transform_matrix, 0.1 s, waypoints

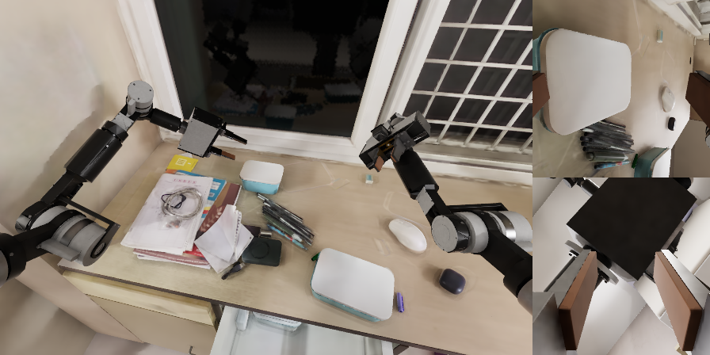R 513 -234 311, -84 50 21, 16 60 -79, 30. L 776 91 142, 8 -85 -51, -12 -52 85, 74. Base. Camera 134 2 629, 72 0 -69, 0 -100 0
right matrix: 0.516 0.157 -0.842 0.513 0.631 0.595 0.497 -0.234 0.579 -0.788 0.208 0.311; gripper: 0.030
left matrix: 0.990 -0.118 0.078 0.776 0.006 -0.520 -0.854 0.091 0.141 0.846 -0.514 0.142; gripper: 0.074
base: 0.000 0.000 0.000

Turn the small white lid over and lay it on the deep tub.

done
